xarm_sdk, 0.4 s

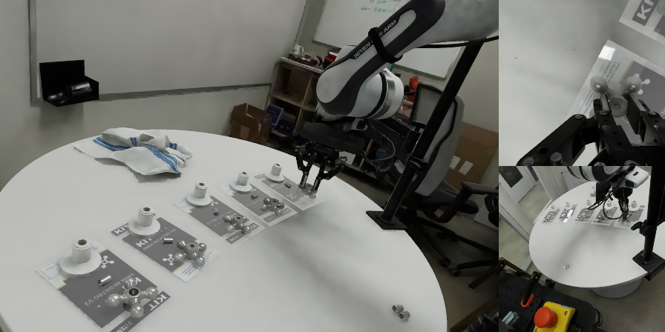R 609 -310 48, 0 0 -100, 95 30 0, 23. Camera 380 460 403, 43 -81 -41, -80 -55 25
arm.set_servo_cartesian([608.8, -310.0, 47.8, -179.8, -0.1, 107.5])
arm.set_gripper_position(224)

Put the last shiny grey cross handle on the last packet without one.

arm.set_servo_cartesian([613.8, -315.9, 35.9, -180.2, -0.6, 109.0])
arm.set_gripper_position(4)
